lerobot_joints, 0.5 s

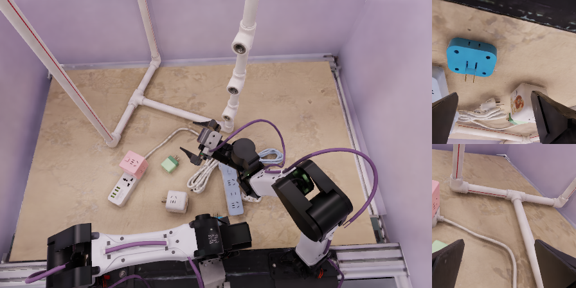R joints 33 106 39 69 -27 -18, 365 13 143, 51 86 3, 81 -49 31, 81. L joints -82 106 80 -63 -5 84, 99 -23 74, 8 2 -100, -24 97 0, 87. Camera -9 -49 909, 41 -2 -91, -5 -100 0
{"right_j1.pos": 32.7, "right_j2.pos": 106.5, "right_j3.pos": 39.5, "right_j4.pos": 69.0, "right_j5.pos": -26.7, "right_j6.pos": -17.8, "right_grip.pos": 91, "left_j1.pos": -81.6, "left_j2.pos": 106.3, "left_j3.pos": 79.7, "left_j4.pos": -63.4, "left_j5.pos": -5.0, "left_j6.pos": 84.0, "left_grip.pos": 98}

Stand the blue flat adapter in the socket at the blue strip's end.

{"right_j1.pos": 32.7, "right_j2.pos": 106.5, "right_j3.pos": 39.5, "right_j4.pos": 69.0, "right_j5.pos": -26.7, "right_j6.pos": -17.8, "right_grip.pos": 91, "left_j1.pos": -82.8, "left_j2.pos": 109.7, "left_j3.pos": 81.2, "left_j4.pos": -60.2, "left_j5.pos": -9.3, "left_j6.pos": 93.9, "left_grip.pos": 99}
